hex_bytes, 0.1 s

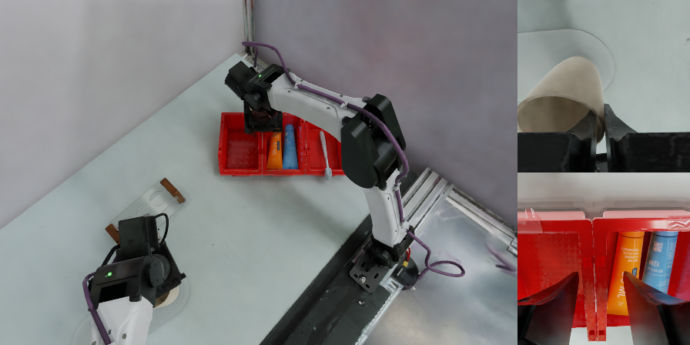R 7 693 434, 4 93 36, 100 -5 0, 48. L -208 670 34, -16 97 17, 86 5 51, 6. Camera 764, -1 91 40, 100 1 0

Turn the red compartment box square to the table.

7F58058118008008007207F97FF817800800800FFF
